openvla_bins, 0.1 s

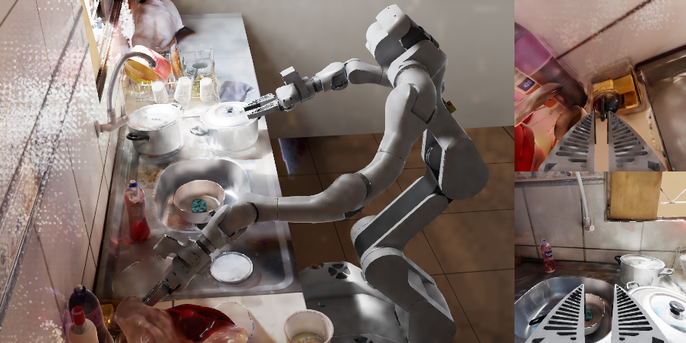R -26 -212 2123, -92 38 -2, -24 -55 80, 47. L -315 370 1572, -71 70 -8, -17 -7 98, 21. Camera 1241, 0 -83 -56

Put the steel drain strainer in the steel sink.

128 128 128 128 128 128 98 128 127 128 128 128 127 0
